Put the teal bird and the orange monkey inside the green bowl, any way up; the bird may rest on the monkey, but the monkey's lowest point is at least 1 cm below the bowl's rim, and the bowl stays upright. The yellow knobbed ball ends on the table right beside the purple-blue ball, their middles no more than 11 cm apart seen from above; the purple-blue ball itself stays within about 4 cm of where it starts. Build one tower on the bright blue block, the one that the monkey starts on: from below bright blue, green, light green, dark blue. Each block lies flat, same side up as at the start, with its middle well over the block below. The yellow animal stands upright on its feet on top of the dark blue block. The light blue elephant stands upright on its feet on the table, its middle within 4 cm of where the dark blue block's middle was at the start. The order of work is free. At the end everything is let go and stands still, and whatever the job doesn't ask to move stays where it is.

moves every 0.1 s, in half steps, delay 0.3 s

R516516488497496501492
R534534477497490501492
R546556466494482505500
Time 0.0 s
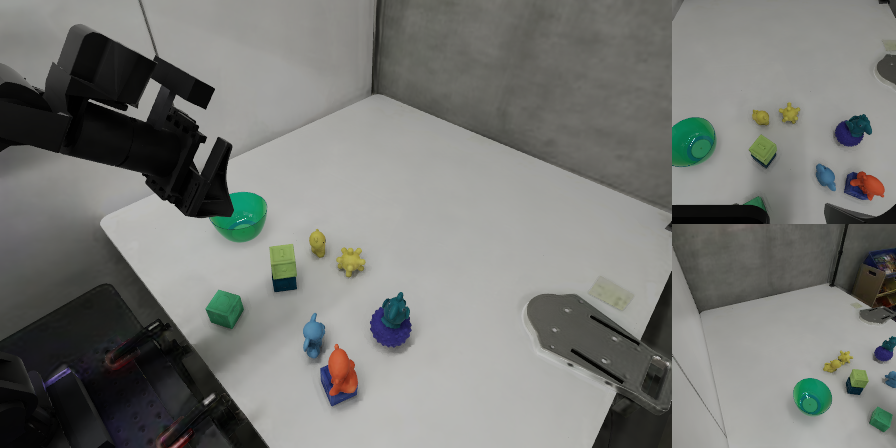C543 R457586354553565555572500430074

R543582463489474509500
R538604466485468514500
R519590479487472515500
R519586481489470513500
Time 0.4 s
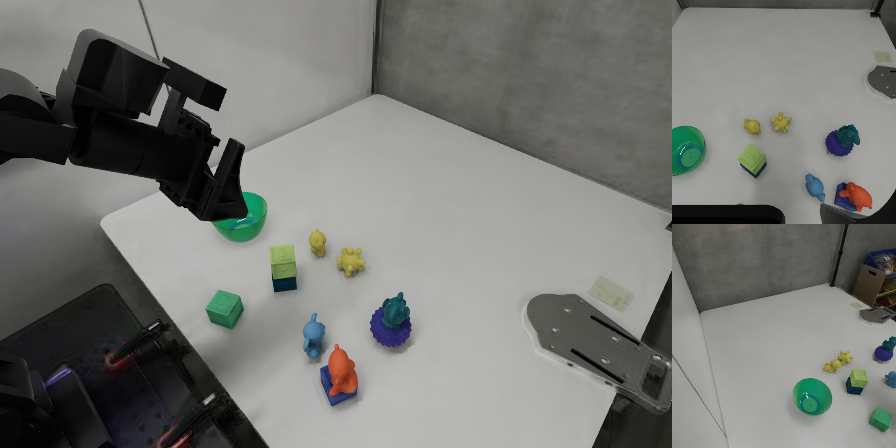C543 R466586349554562557573498432067

R526584479490470512500
R537596468488470511500
R524586476490474512500
R526576477491472508500
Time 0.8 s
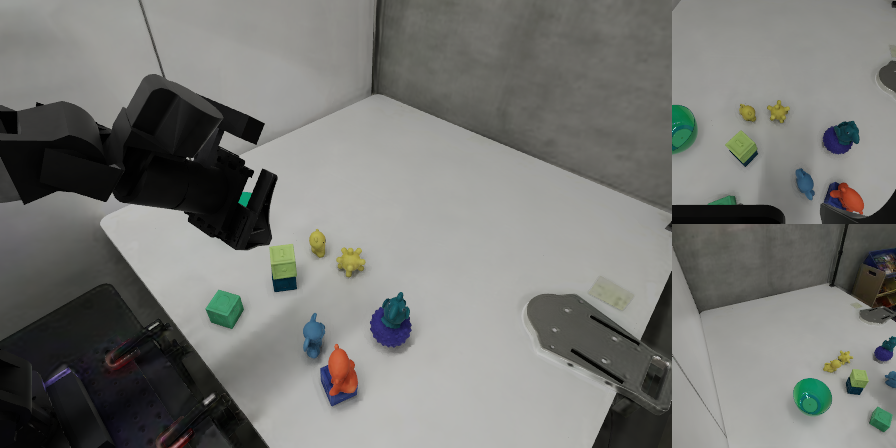C543 R472595345546566560581498441067

R535572475494470506500
R551576470492470506500
R540556479495476503500
R535550482496474501500
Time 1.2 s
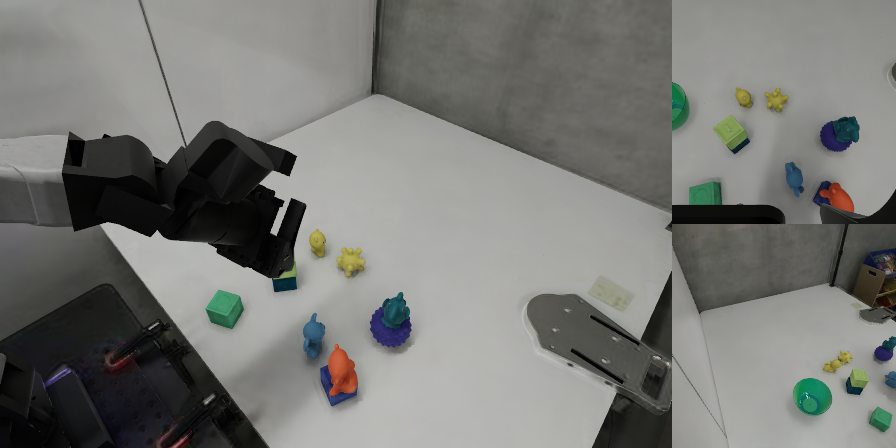C543 R479605340537570561587498450067

R538554480496472501500
R547570471492472504500
R533568475494476506500
R533568475494476505500
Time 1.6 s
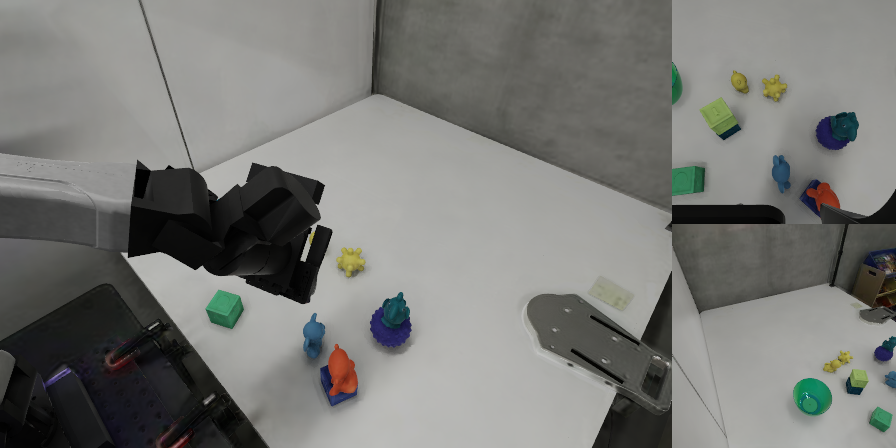C543 R487612336530572563592496460067

R539566475495474503500
R548576469493474502500
R533568475494478505500
R526566479494478505500
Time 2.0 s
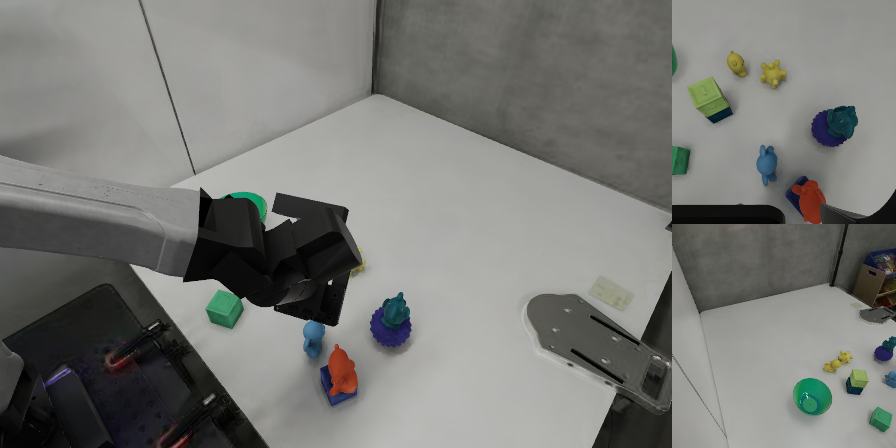C543 R494621331522575563596496471067

R522558482497480503500
R524558483497482501500
R516558482496486505500
R511552485496488505500
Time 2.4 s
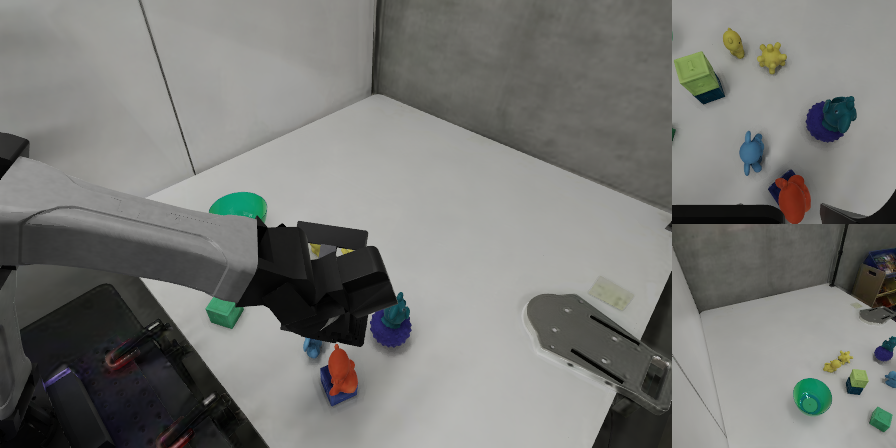C543 R500629327515577562598496481067

R505540491498490506500
R496538492499494508500
R492540493499496508500
R488544492499498510500
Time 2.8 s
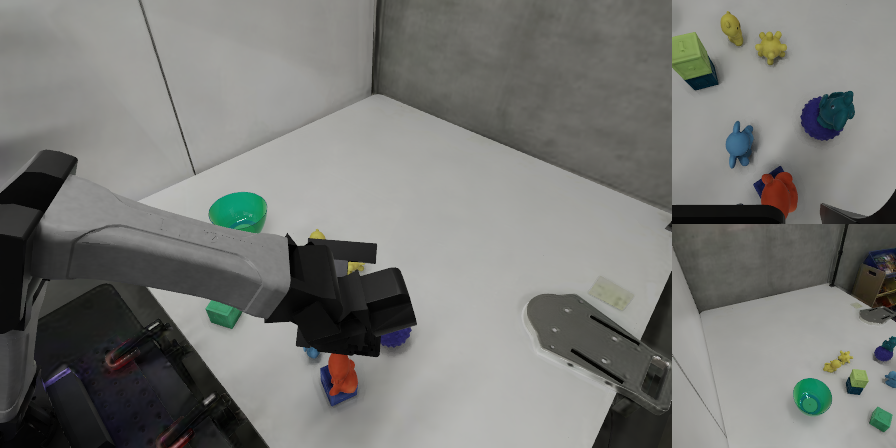C543 R503634325512578561599494487067

R486548491498498512500
R486550491500498513500
R487550489500498513500
R486544491500500513500
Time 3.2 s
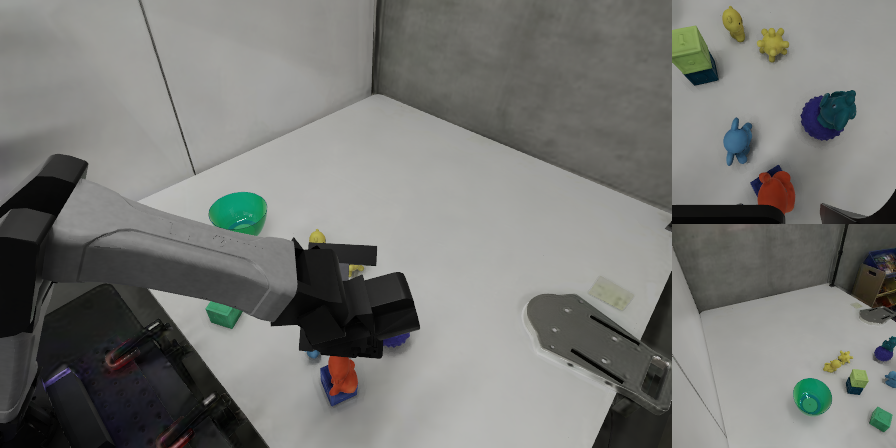C543 R504635325511578561599494490067

R487536494499500510500
R487532496499500510500
R487530496499500510500
R487530496499500510500
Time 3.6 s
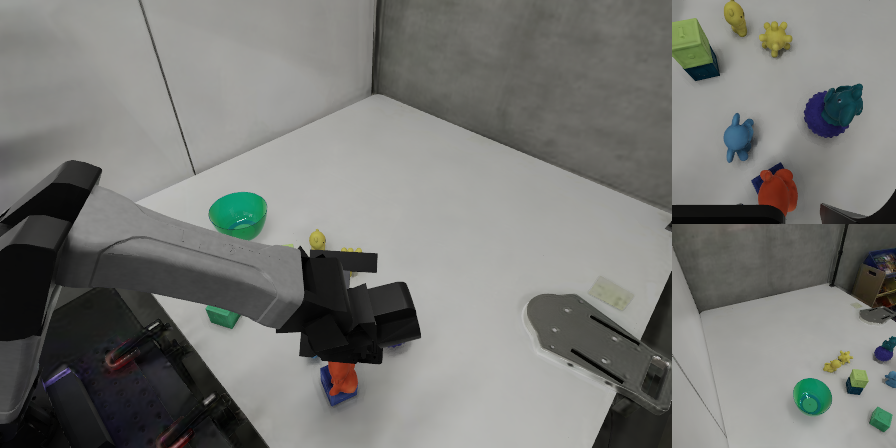C543 R503638324510579561599496490067

R487530496501500511500
R489526496499500508500
R492516498
R495506496
R496504499
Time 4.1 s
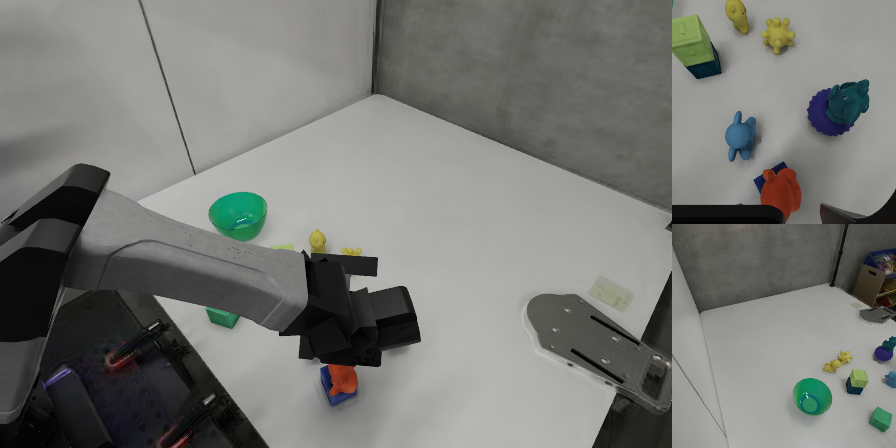C543 R502641324507579561600499490067

R496504499
R496504501
R496504501
R496504501
R496504499
R496504499
R496504499
R496504499
R496504499
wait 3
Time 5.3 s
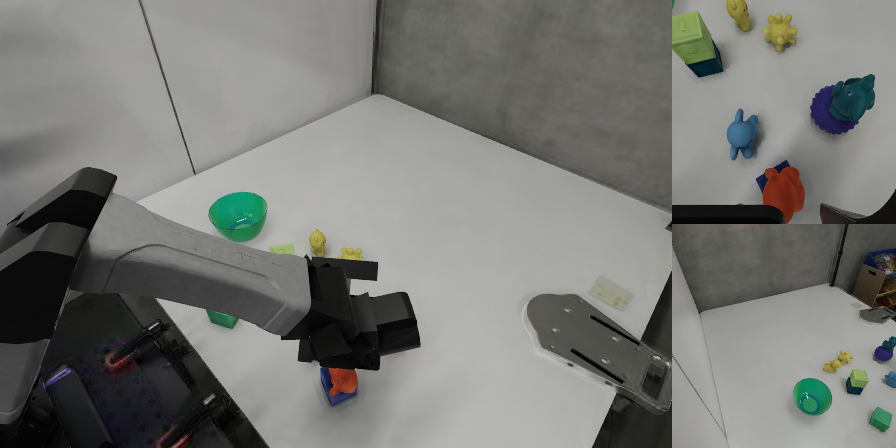C543 R502641324506579561600499490067

hold
R494524500501500504500
R487544500
R485554500500500506500
R489548501
R499534504
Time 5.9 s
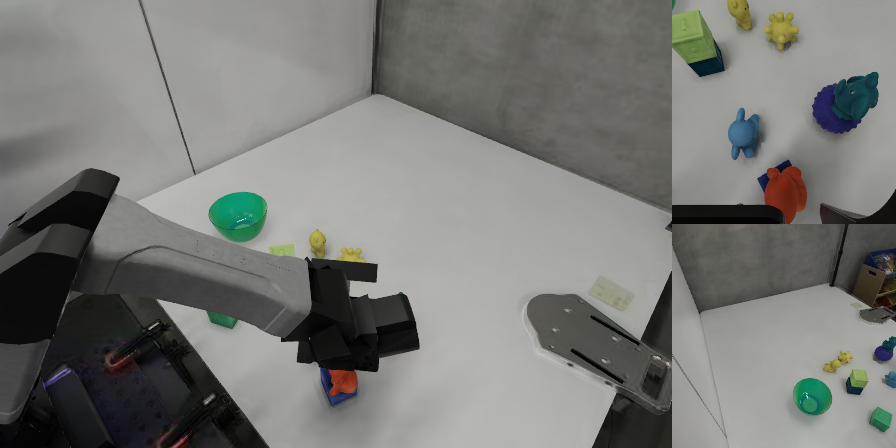C543 R501644324506579561600500490067

R505524506
R505518506
R502516507
R502512507
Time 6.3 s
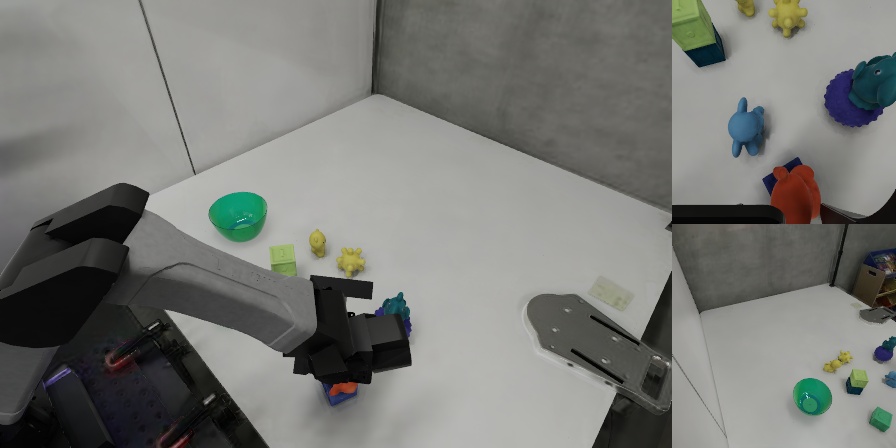C543 R499652323503579561599503490067

R508508509499500497500
R513506511500500494500
R517506512500500494500
R512504508
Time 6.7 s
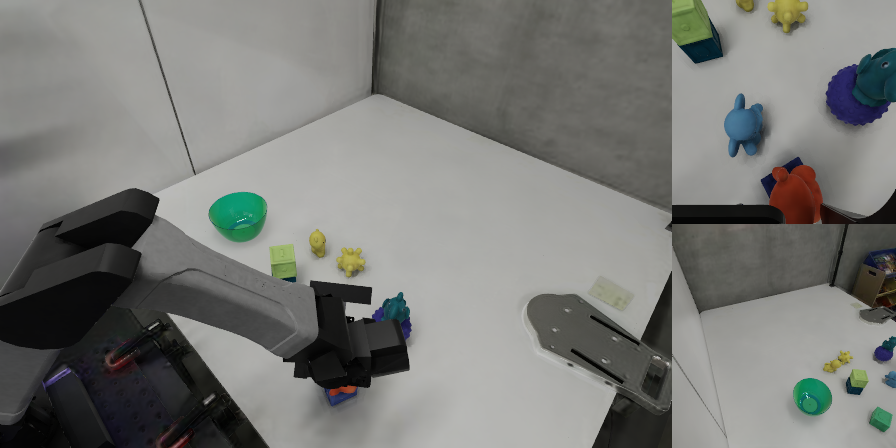C543 R499654323504579561599503490067

R508502507
R510498507
R512494508
R512492508
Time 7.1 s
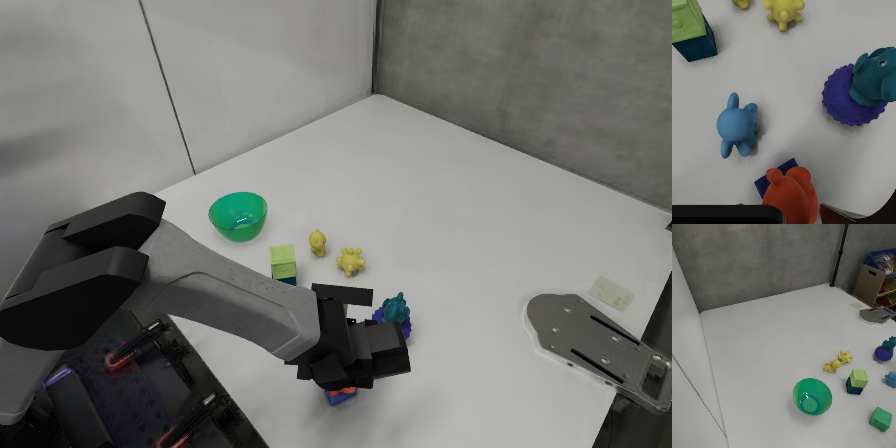C543 R500656323505579561600502490067

R512492508
R512492508
R510492507
R510492507
R508494507
R506496502
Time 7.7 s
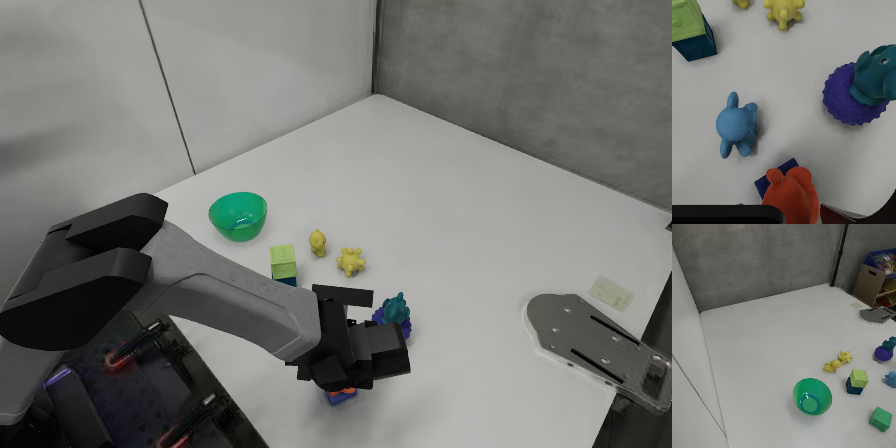C543 R501656324505579561599502490067

hold
hold
hold
R501500498499500497460
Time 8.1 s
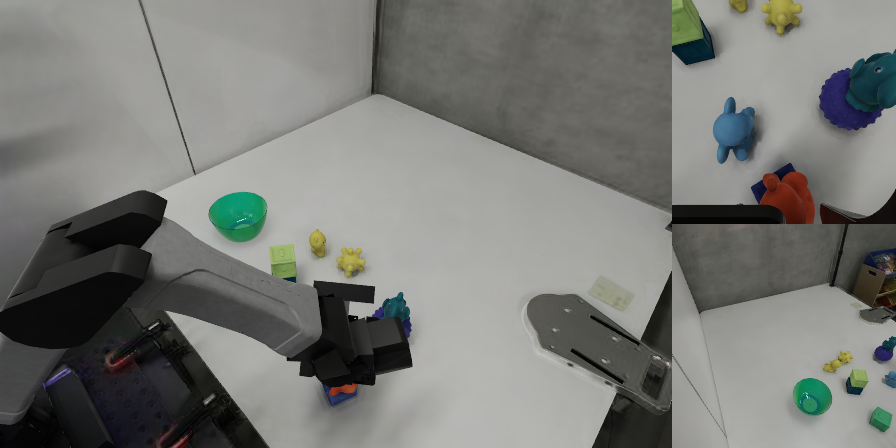C543 R502655325506579561600501490067

R501500498501500498460
R499500497500500500460
R494500498499500502467
R496500499500500500470
R496500499500500500470
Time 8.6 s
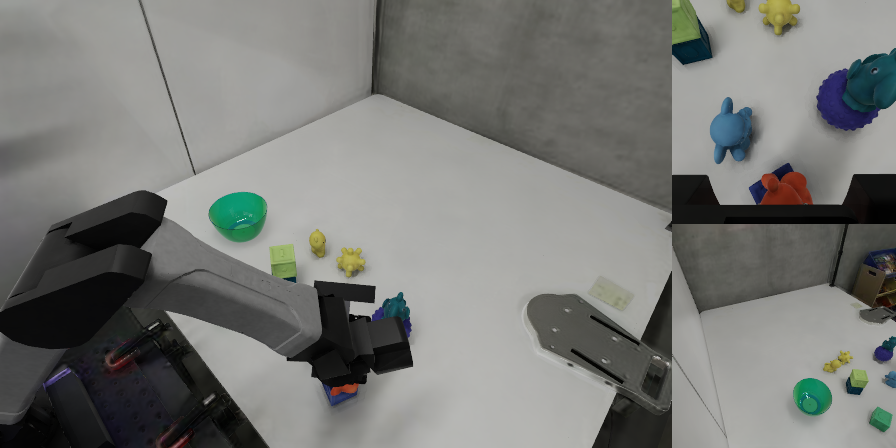C543 R502655325507579561599499490031

R496500499499500502470
R514456502501500492490
R531410508502498480490
R510392522503500484490
R492382539502502486490
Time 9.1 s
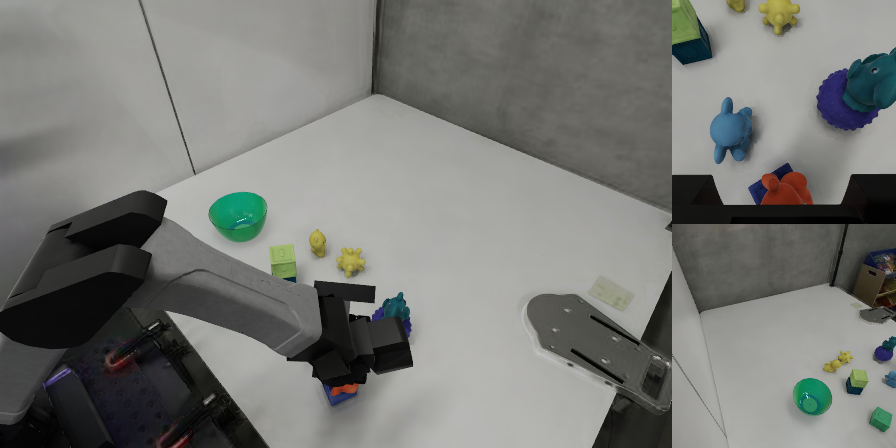C543 R502655325506579561599500490031

R476398562504504489490
R459428571504506495490
R448456572504510501490
R458472547503512505490
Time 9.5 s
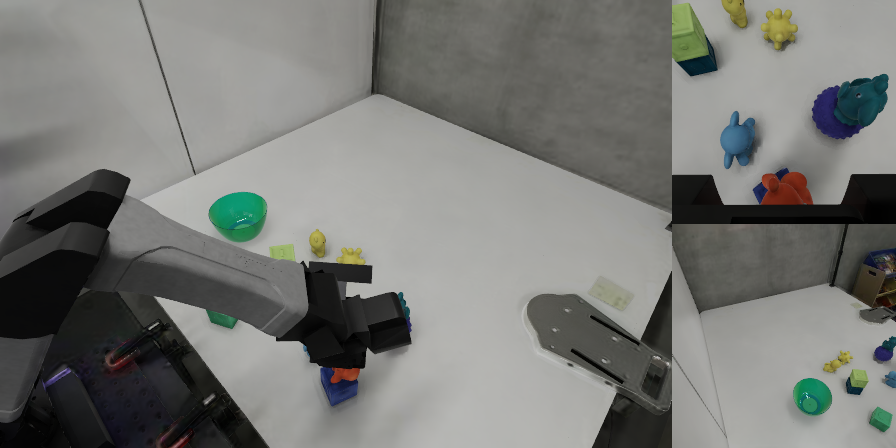C543 R502642329511578561599494490031

R460470546503512503490
R460466552504514501490
R452462565504512499490
R460466554504510501490
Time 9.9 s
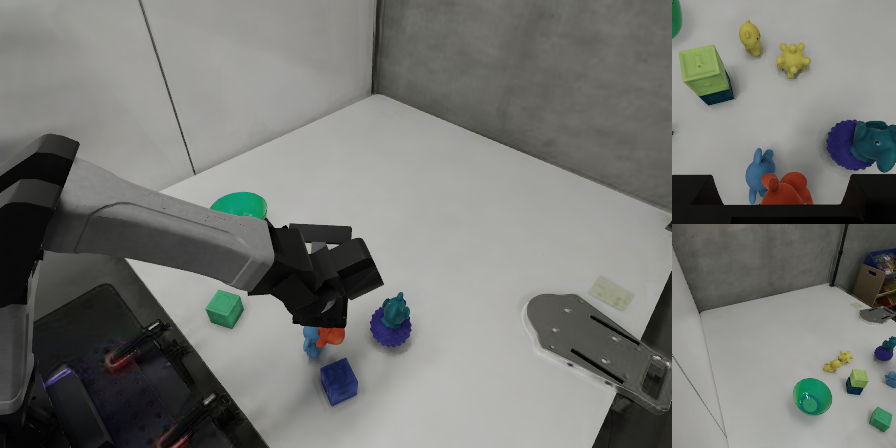C543 R495639340511578562599495488031

R460470552504512501490
R462472553502514501490
R450472564502514501490
R461472551504510501490
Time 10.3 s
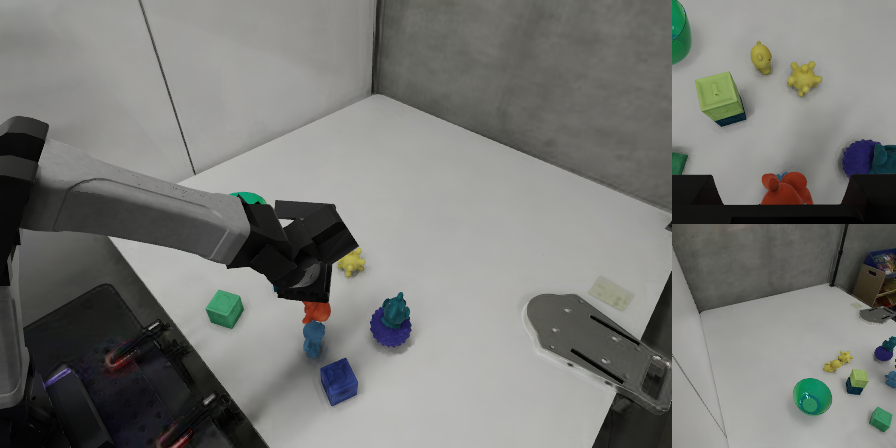C543 R489636350513577562599495485031

R462472549504512501490
R463474551504514499490
R455472563504514499490
R458474552504510501490
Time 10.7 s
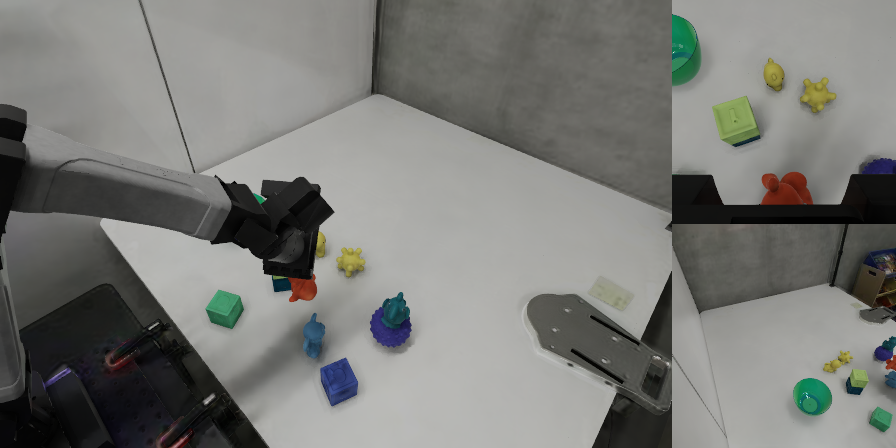C543 R482634360514577562598496482030

R467474552504512501490
R474474557504514499490
R473470573505514497490
R481470561507510498490
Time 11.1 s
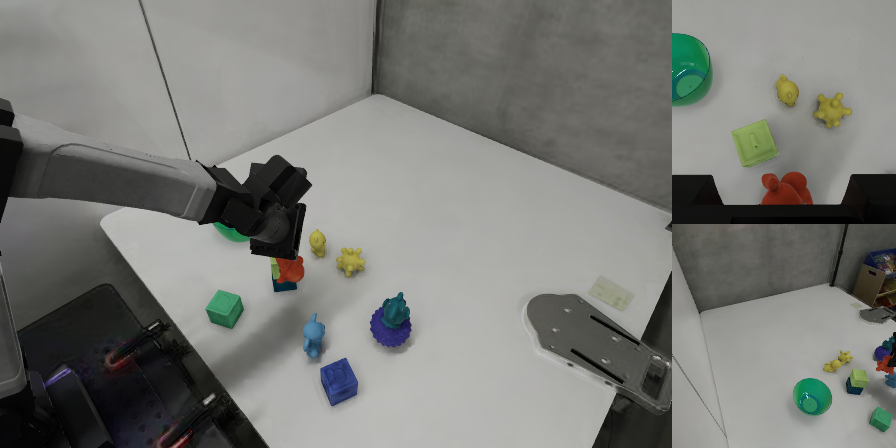C543 R475633370515577562598497479030

R485480562504512499490
R480496563502514501490
R469508572501514503490
R474512557501510504490
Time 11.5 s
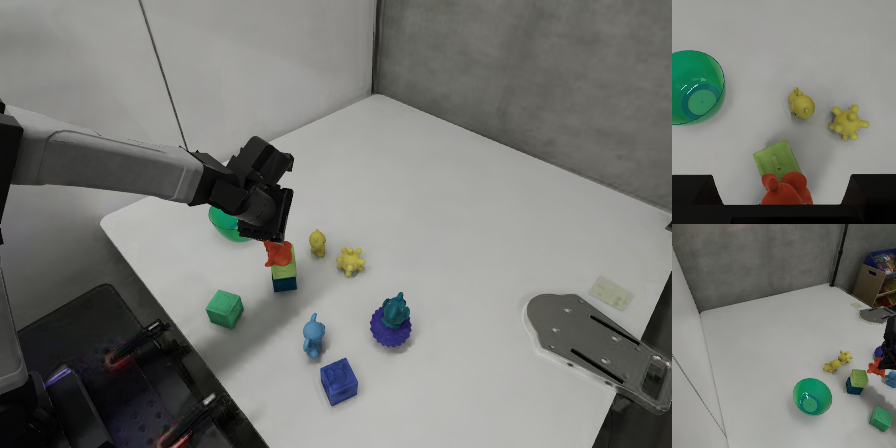C543 R469631380517577562597497476030

R474506557501512504490
R478494564502512501490
R469488578504512499490
R471490564504510501490
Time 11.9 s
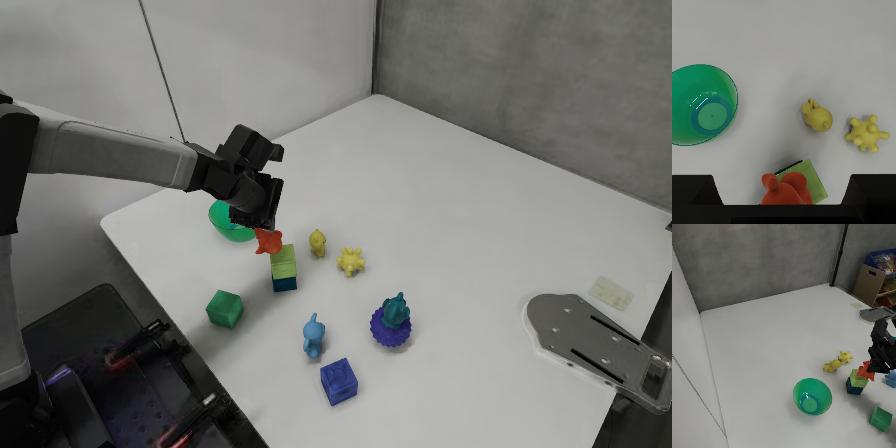C543 R463634389518578560596499473030

R472496562502512501490
R473498565502514501490
R466500575502514501490
R469498559501510503490
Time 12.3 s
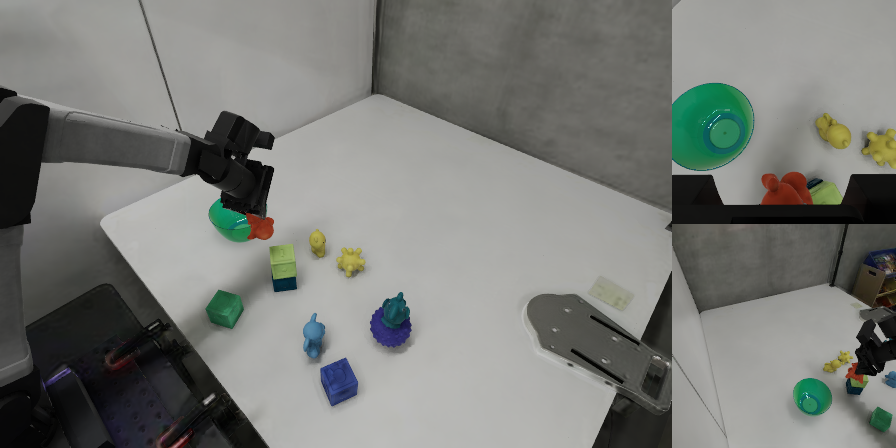C543 R457633400520577561595499470030

R471500560501512503490
R472502562501512503490
R466504575502512501490
R467504559502510501490
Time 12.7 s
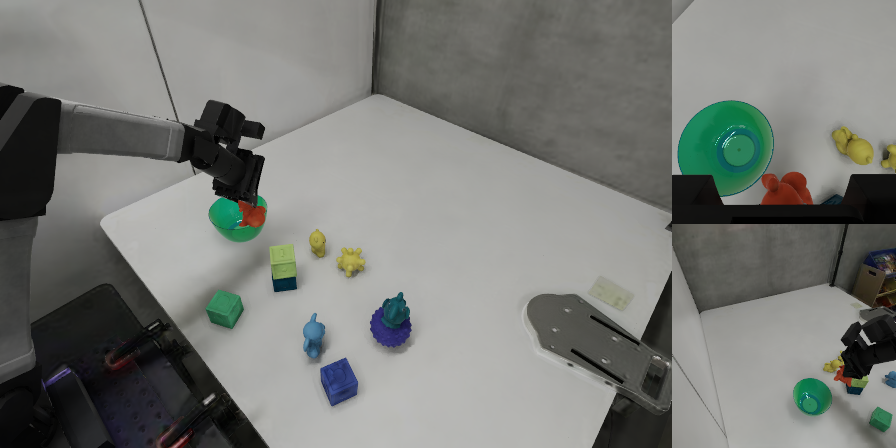C543 R450633410522577559594499467030

R467506559502510501490
R469508564501512503490
R466510573504512501490
R472510556504510501490
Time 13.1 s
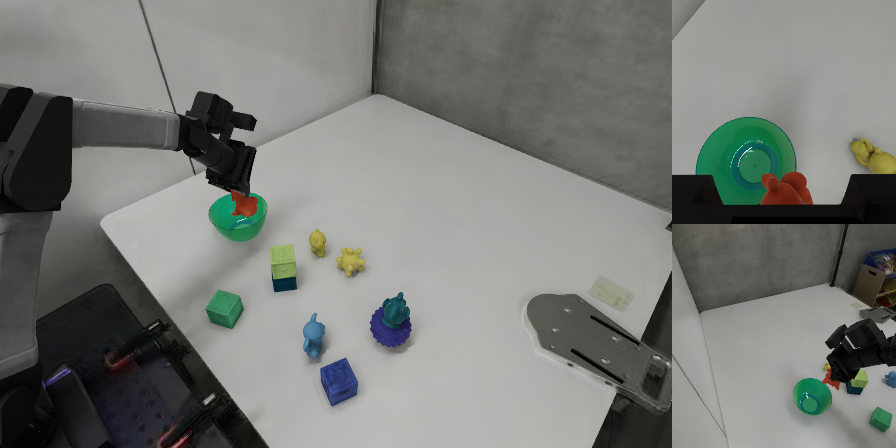C543 R444634419523578559593499464030

R473516546502510501490
R483518541502510501490
R485522541502508501490
R483522534499506502490
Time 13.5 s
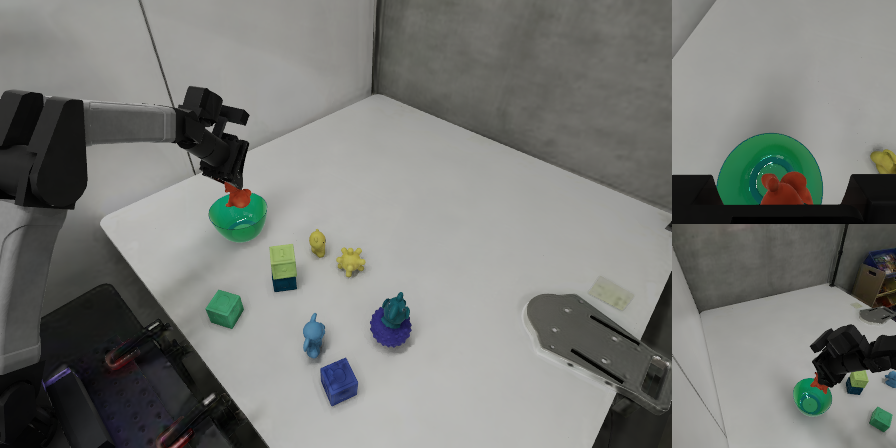C543 R438636429525577558592499461030

R487516527
R493514517
R496514507500504500490
R497518503
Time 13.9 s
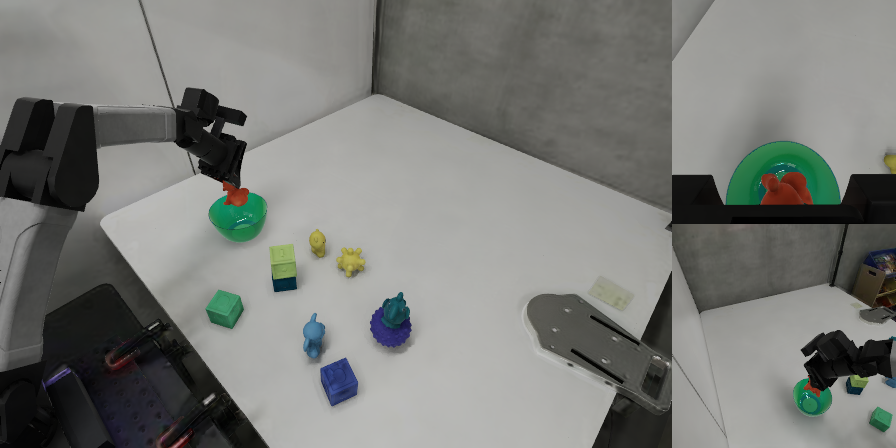C543 R436640434527578557591499458030

R496522501497502501490
R495528496
R492536493495500503490
R492534493493500502490
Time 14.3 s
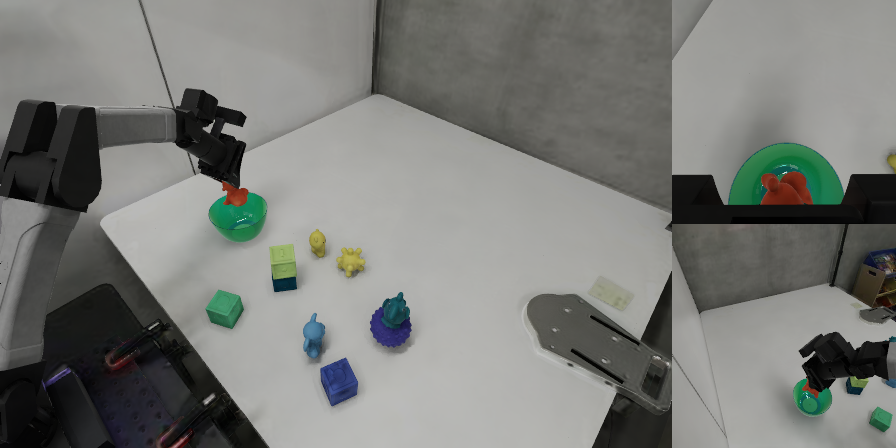C543 R436640434528577557590499457030

R492534491493500502490
R492532491493500502490
R492528491495500503490
R492526493495500503490
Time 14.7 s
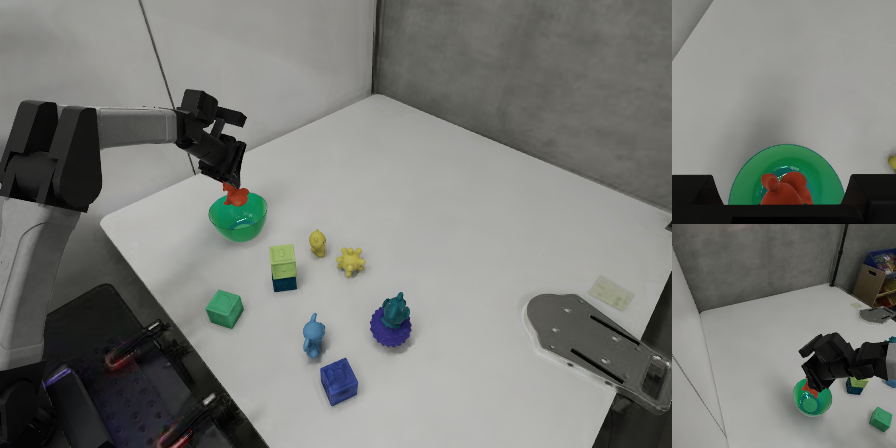C543 R436641435528577557590499457030

R492526491495500503490
R494522494
R495518494
R496510499
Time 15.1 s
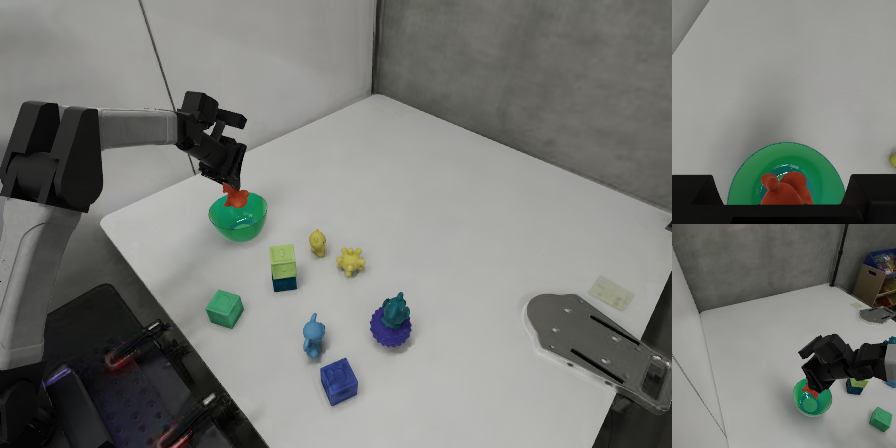C543 R436642434527578556590499457030

R498502499
hold
hold
R501496503
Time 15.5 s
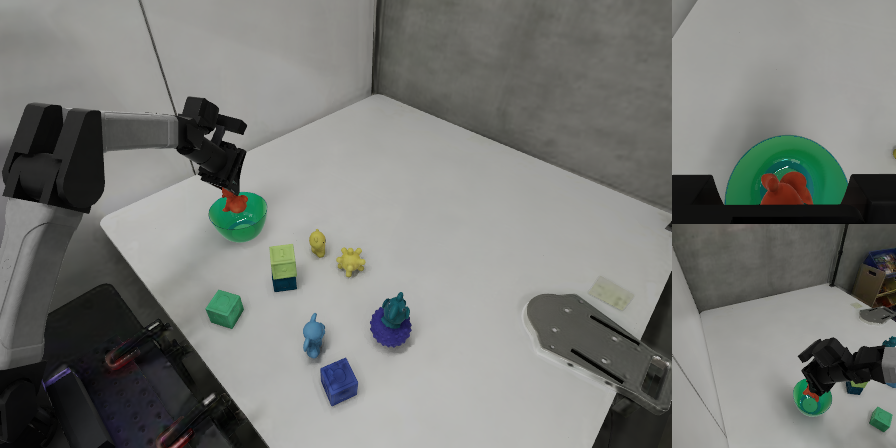C543 R435645433527579555590499457030

R501496503
R501496503
R501496503
R499496502
R501496503
R501496503
R501496503
R501496503
R499496502
R499496502
R501496503
R501496503
R499496502
R501518503
R501540503
R501568498
R496594486491500503490
R495602477488500505490
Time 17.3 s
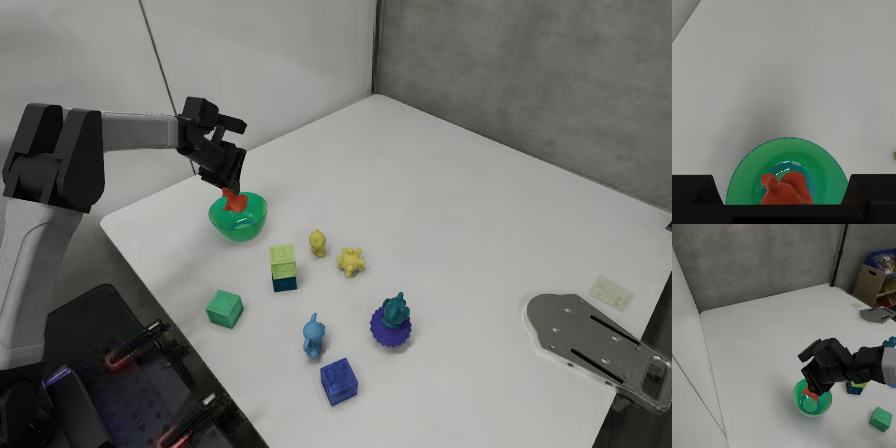C543 R436644436528576558590500457030

R495576477489500503490
R495556482493500502490
R497542489
R497544489
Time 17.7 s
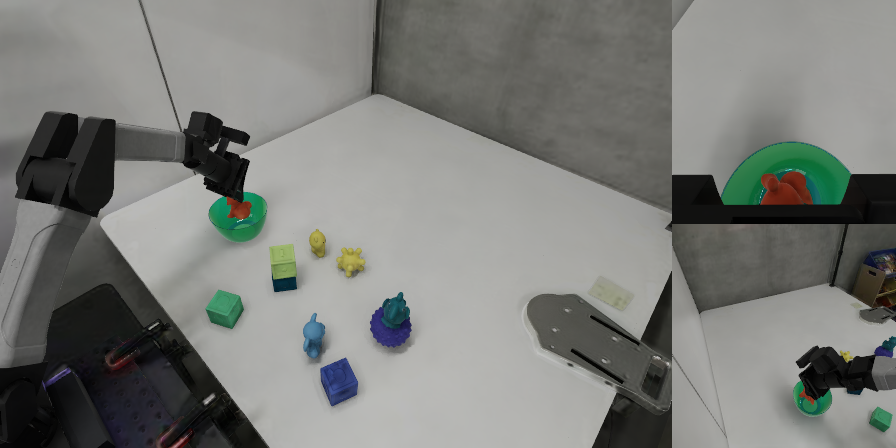C543 R435656435527578556590500457030

R497552482493500502490
R496552480491500503490
R496550480491500503490
R497544484493500502490
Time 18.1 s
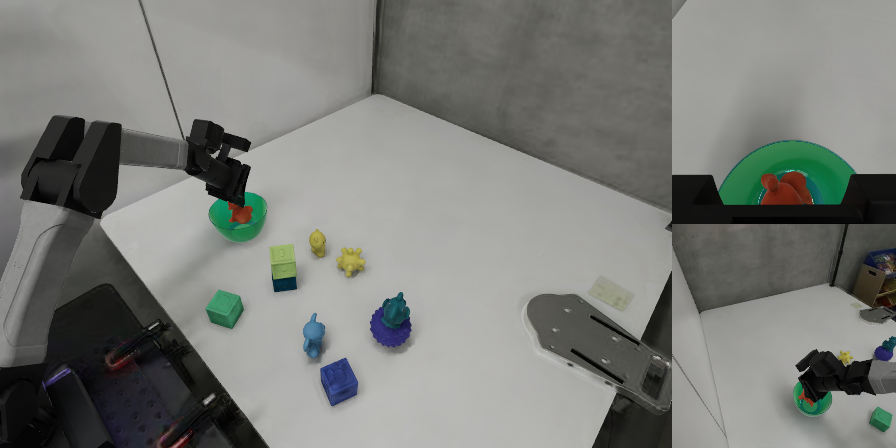C543 R436658436528576558590500457030

R498540487
R498536487
R497532484493500502490
R497528482493500502490
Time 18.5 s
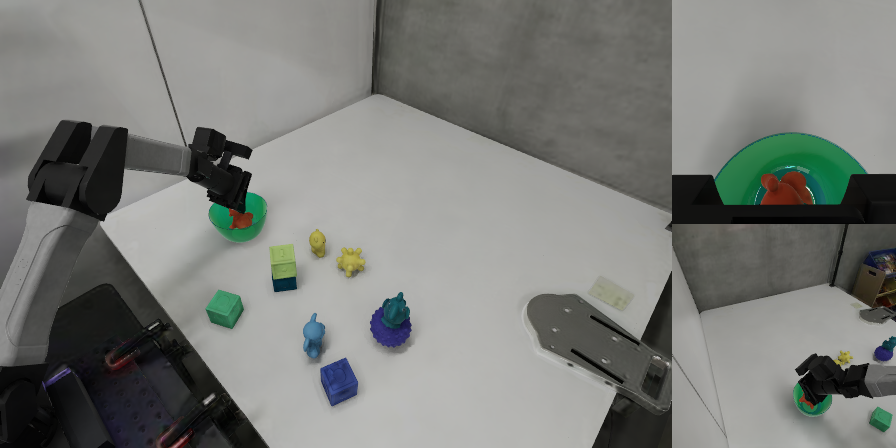C543 R436662436528577557590500457030

R497526484495500503490
R497524484
R497524484495500503490
R498520487495500503490
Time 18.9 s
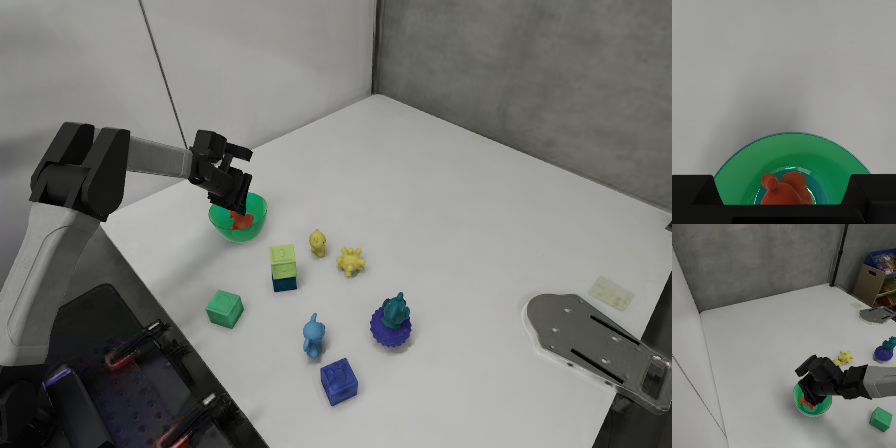C543 R436664436528577557590500457030

R499512491
R499506496
hold
hold
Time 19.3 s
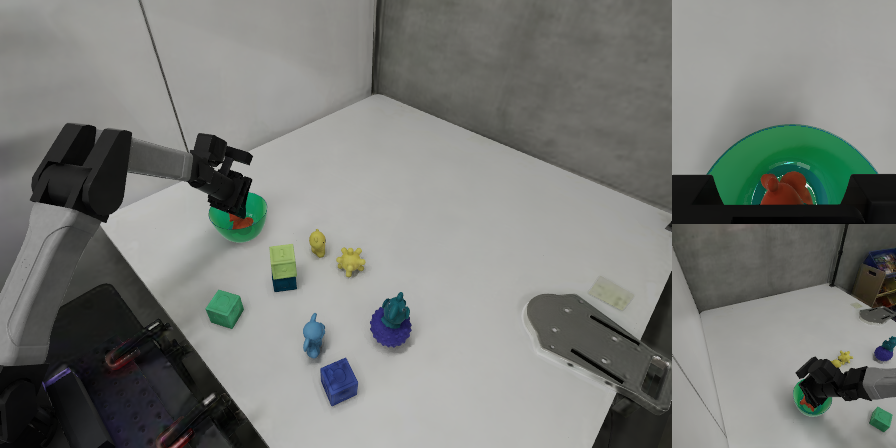C543 R435666434527579556590499457030

hold
R502500501500502500531
R500500500500502500531
R500500500500500500528
R500500500500500500507
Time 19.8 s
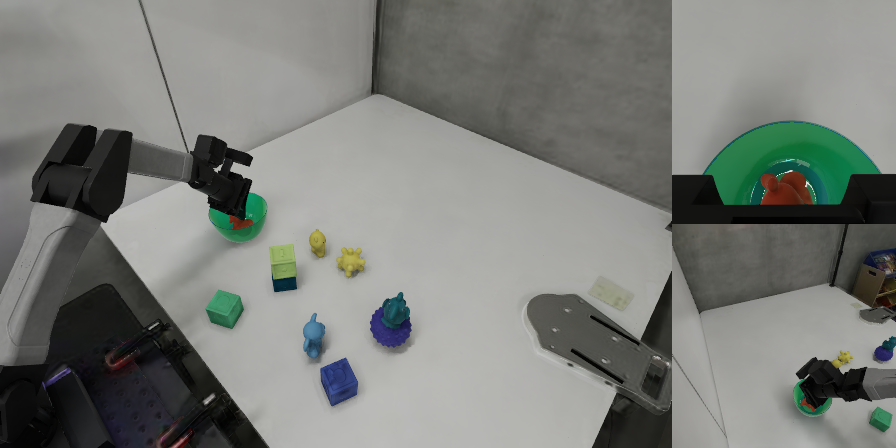C543 R435666434527579555590499457032

hold
hold
hold
hold
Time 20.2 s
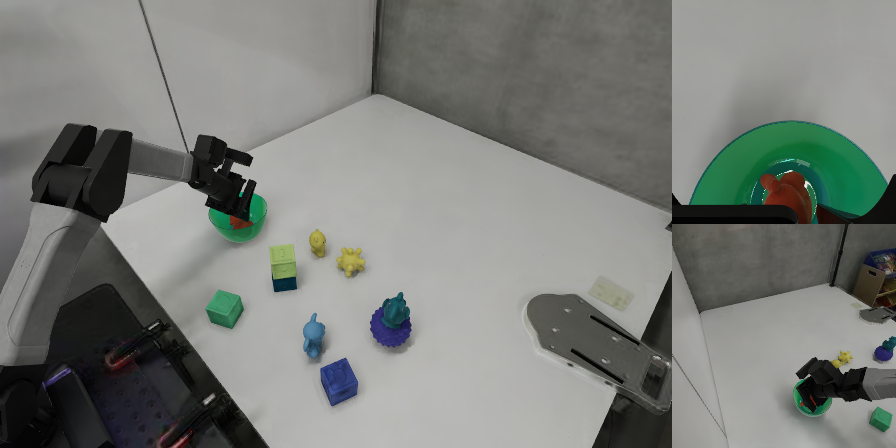C543 R435666434527579555590500457060

R505454506505500497500
R508410513512502495500
R502376501512500495500
R495342494514500496500
R500352506518500495500
R505372491518498495500
R503406457511498497500
